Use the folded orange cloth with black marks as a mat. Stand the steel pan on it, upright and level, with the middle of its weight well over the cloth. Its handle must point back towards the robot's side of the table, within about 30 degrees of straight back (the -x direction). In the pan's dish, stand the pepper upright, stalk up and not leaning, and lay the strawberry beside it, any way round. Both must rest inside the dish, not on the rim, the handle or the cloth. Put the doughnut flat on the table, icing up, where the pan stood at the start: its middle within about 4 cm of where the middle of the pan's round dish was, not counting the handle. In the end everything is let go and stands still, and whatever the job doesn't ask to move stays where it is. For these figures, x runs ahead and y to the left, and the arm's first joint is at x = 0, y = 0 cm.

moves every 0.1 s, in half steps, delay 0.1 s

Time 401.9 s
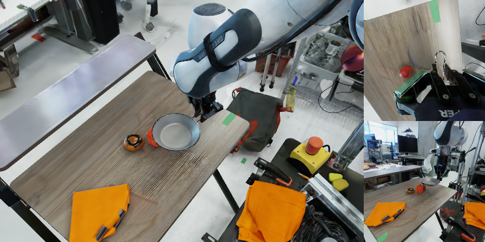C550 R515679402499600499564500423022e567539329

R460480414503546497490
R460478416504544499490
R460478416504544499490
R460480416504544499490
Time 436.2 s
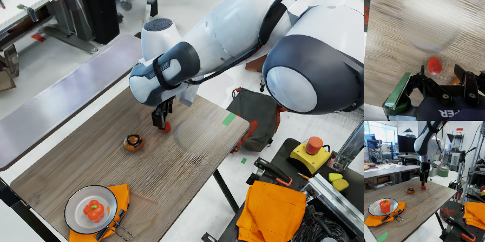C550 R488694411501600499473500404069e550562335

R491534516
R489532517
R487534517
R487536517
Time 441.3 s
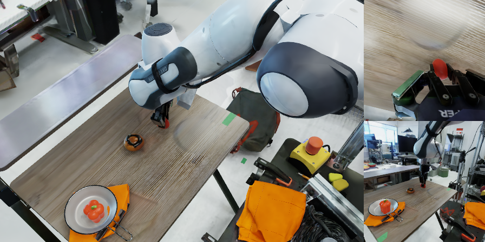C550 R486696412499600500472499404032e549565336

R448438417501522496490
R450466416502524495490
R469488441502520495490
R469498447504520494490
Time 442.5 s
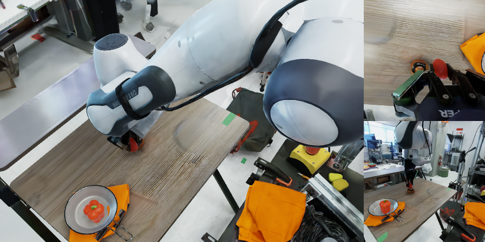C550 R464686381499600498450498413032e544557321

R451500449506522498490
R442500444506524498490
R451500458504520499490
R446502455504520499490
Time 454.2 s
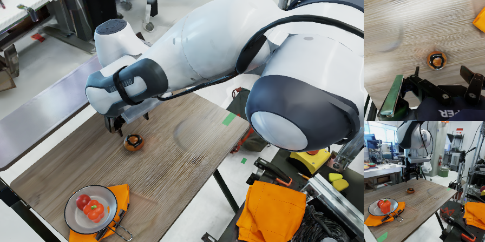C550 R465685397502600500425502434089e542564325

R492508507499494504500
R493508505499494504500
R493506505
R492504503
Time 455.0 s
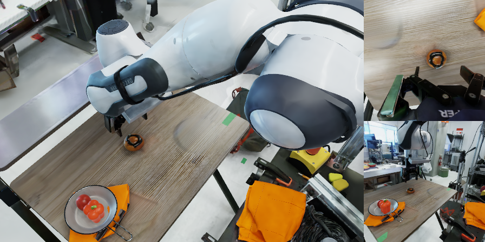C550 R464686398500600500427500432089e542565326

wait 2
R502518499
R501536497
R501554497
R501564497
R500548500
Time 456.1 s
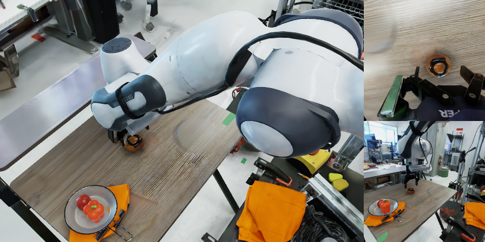C550 R465698397500600500427500432089e540571327

R497522503
R497520503
R496518501
R496520501
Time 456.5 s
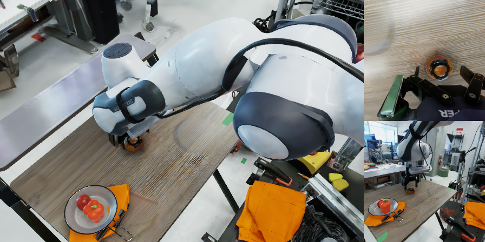C550 R465701397500600500427500432089e539573328

R496520501
R496520501
R498514501
R498508501
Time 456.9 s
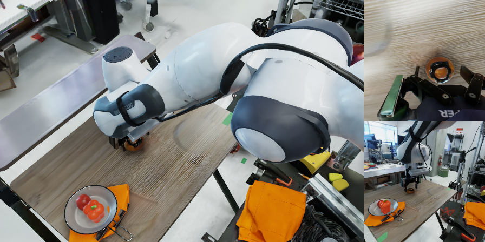C550 R465704397500600500427500432089e539575328

R498504501
hold
hold
hold
R500502500500500500460
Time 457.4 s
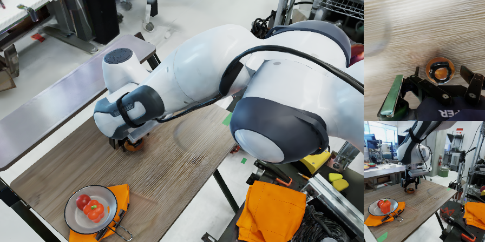C550 R464705397500600500427500432089e538576328

R500502500500500500460
R500500500500500500460
R500500500500500500460
R500500500500500500460
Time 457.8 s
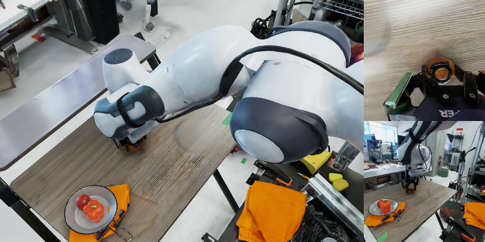C550 R464705397500600500427500432064e538576329

R500500500500500500460
R500500500500500500460
R500500500500500500460
hold
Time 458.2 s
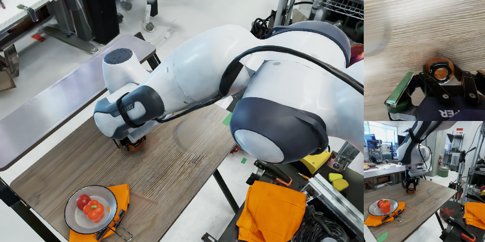C550 R464705397500600500427500432061e539576329

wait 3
R504476501
R509452501
R543434502
R578420500
R609430498
R628446492
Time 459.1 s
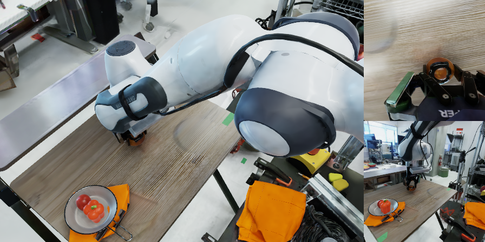C550 R467699399499600500427499432061e540571329

R631460486
R629472481
R626478480
R622478481
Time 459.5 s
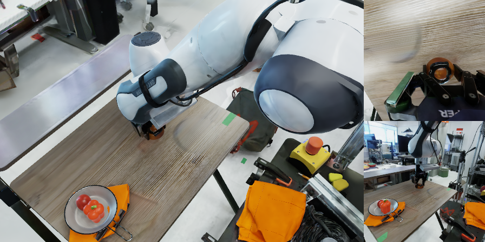C550 R480696401499600500427500432061e545562329

R621478481
R621478483
R619476484
R617482485
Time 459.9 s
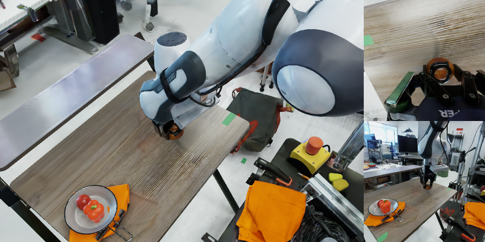C550 R497696401500600500427500432061e551555330

R613488484
R604492483
R579490483
R561498481
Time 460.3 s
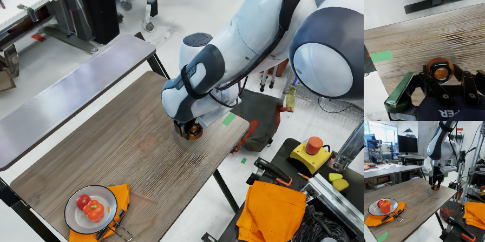C550 R512698402500600500427500432061e555551331

R545504482
R536510483
R531510485
R528510488
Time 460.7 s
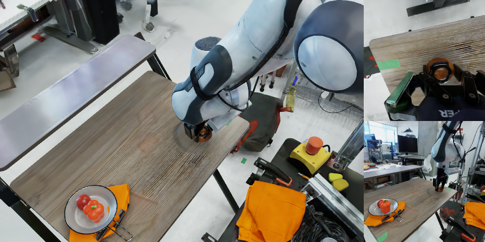C550 R518700401501600500427500432061e557550332

R520510491
R514512491
R510514492
R508516493
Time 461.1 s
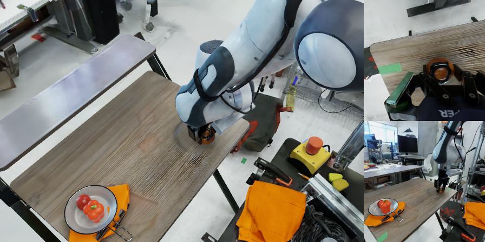C550 R520702401500600500427500432061e557551333

R508512493
R507508495
R505504496
R505500496
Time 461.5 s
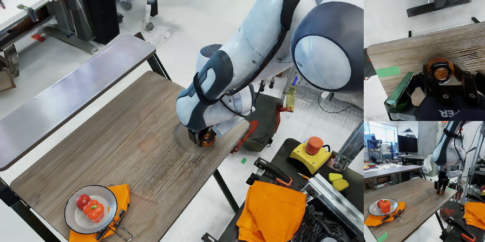C550 R520704400500600500427500432061e557552334

R504498499
R504498499
R504498499
R504498499
R503498497
R503498497
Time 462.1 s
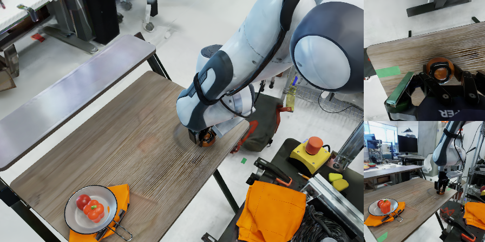C550 R521705400500600500427500432061e557552334

R502498495
R502498495
R503498497
R501496497
R501496497
R501496497
R501496497
R501496497
R499496498
R500496500
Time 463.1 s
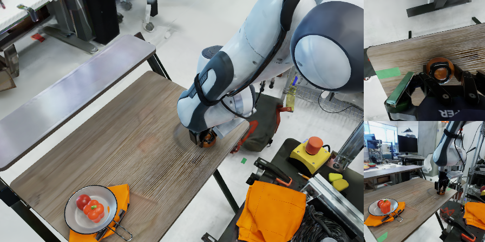C550 R521705400500600500427500432061e557552334

hold
hold
R500500500500500500522
R500500500500500500522
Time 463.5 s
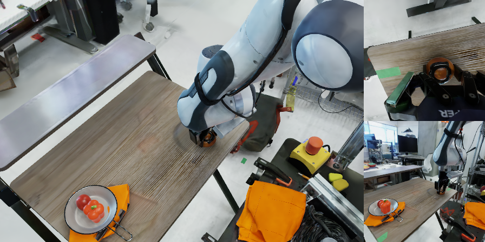C550 R521704400500600500427500432061e557551334

R500500500500500500522
R500500500500500500515
R500500500500500500506
hold
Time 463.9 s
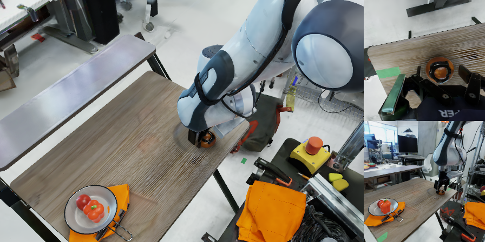C550 R521704400500600500427500432084e557551334

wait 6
R500476500
R500450500
R500416500
R505390496
R508382493
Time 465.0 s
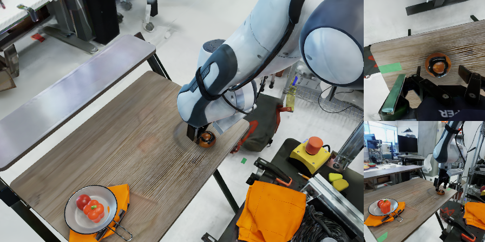C550 R520698401498600501426499432083e559548332

R511382490498500494500
R513418489497500492500
R515454488499502492500
R516484492499502492500
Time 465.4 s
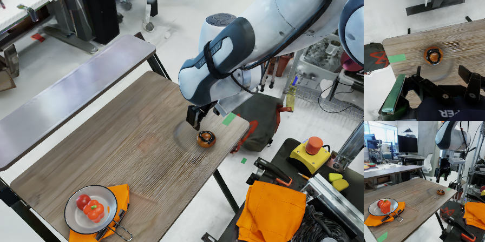C550 R519683401496600500427497431083e565539327

R515502495501504491500
R514504497501504489500
R509502501501502491500
R505500502500502494500
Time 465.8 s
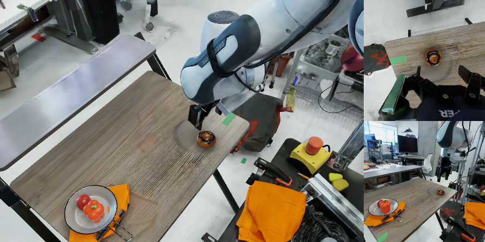C550 R521682399498600500427498432083e566537325

R501502504
R502502506
R500502506
R498502505
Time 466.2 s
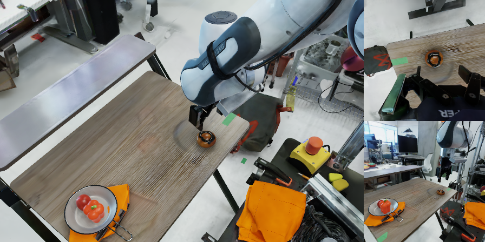C550 R521682399500600500427500432083e565537325

R496502506
R495502504
R497502503
R499504503
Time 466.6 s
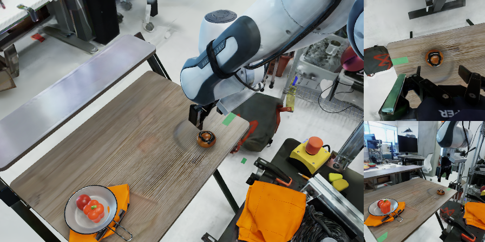C550 R521681399500600500427500432083e565538325

R499504503
hold
hold
hold
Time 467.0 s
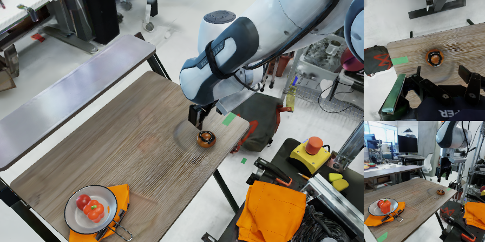C550 R521682400500600500427500432083e565538325

hold
hold
hold
hold
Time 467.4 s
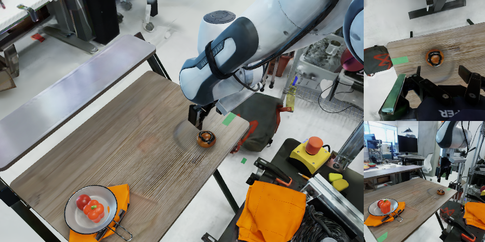C550 R521682400500600500427500432083e565538325

hold
hold
hold
hold
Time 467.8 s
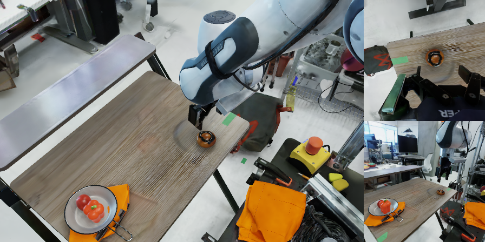C550 R521682400500600500427500432083e565538325

hold
hold
hold
hold
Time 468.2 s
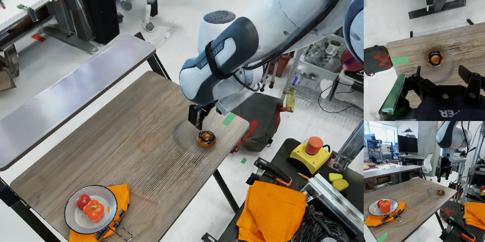C550 R521682400500600500427500432083e565538325

done
